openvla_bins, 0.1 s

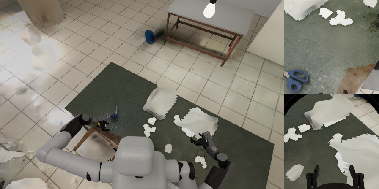R 407 321 1178, -33 -32 89, 91 -36 21, 70. L -289 276 1327, 54 35 77, 21 83 -52, 48. Camera 1394, 0 -53 -85

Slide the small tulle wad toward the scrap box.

128 128 128 128 128 128 255 128 128 128 128 128 128 173
